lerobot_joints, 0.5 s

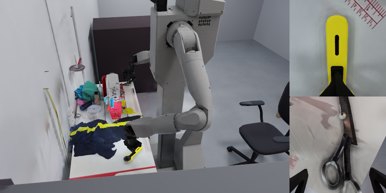R joints 36 -30 -26 86 6 -16 51, 261 -583 54, 41 21 -88, 47 -88 1, 89. L joints -5 53 -38 -98 -54 -17 62, 318 316 30, -6 -5 -100, -64 77 0, 0. Torso joints -100. Base. Camera 423 1340 1170, -14 -81 -56, -99 17 0
{"right_j1.pos": 36.3, "right_j2.pos": -30.3, "right_j3.pos": -26.3, "right_j4.pos": 86.2, "right_j5.pos": 6.1, "right_j6.pos": -16.4, "right_j7.pos": 51.2, "right_grip.pos": 99, "left_j1.pos": -4.6, "left_j2.pos": 52.9, "left_j3.pos": -38.3, "left_j4.pos": -98.1, "left_j5.pos": -53.8, "left_j6.pos": -16.8, "left_j7.pos": 62.1, "left_grip.pos": 0, "t1.pos": -100.0, "forward.pos": 0.0, "left.pos": 0.0, "turn_left.pos": 0.0}

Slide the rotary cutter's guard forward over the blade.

{"right_j1.pos": 36.3, "right_j2.pos": -30.3, "right_j3.pos": -26.3, "right_j4.pos": 86.2, "right_j5.pos": 6.1, "right_j6.pos": -16.4, "right_j7.pos": 51.2, "right_grip.pos": 99, "left_j1.pos": -4.4, "left_j2.pos": 52.5, "left_j3.pos": -38.4, "left_j4.pos": -97.5, "left_j5.pos": -54.1, "left_j6.pos": -17.2, "left_j7.pos": 62.0, "left_grip.pos": 0, "t1.pos": -100.0, "forward.pos": 0.0, "left.pos": 0.0, "turn_left.pos": 0.0}
